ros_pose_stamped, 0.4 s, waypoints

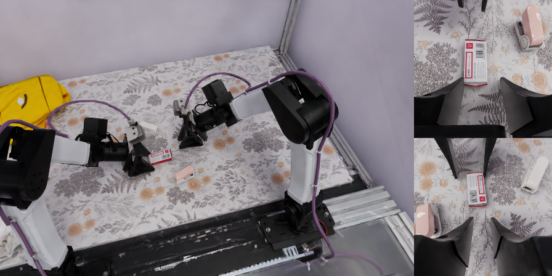R 325 -44 59, 3 90 -44, 100 -3 0, 29. L 304 65 23, 2 -90 -44, -100 -6 7, 56. Camera -194 5 795, 56 -15 -81, -25 -97 0
right_pose: {position: {x: 0.3246, y: -0.0440, z: 0.0594}, orientation: {x: -0.610, y: -0.590, z: -0.381, w: 0.367}}
right_gripper: {position: 0.0291}
left_pose: {position: {x: 0.3042, y: 0.0650, z: 0.0225}, orientation: {x: 0.631, y: -0.568, z: 0.364, w: 0.384}}
left_gripper: {position: 0.0561}

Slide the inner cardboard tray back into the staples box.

right_pose: {position: {x: 0.3156, y: -0.0589, z: 0.0899}, orientation: {x: -0.602, y: -0.592, z: -0.377, w: 0.381}}
right_gripper: {position: 0.0402}
left_pose: {position: {x: 0.3157, y: 0.0923, z: 0.0762}, orientation: {x: 0.617, y: -0.575, z: 0.385, w: 0.375}}
left_gripper: {position: 0.0565}
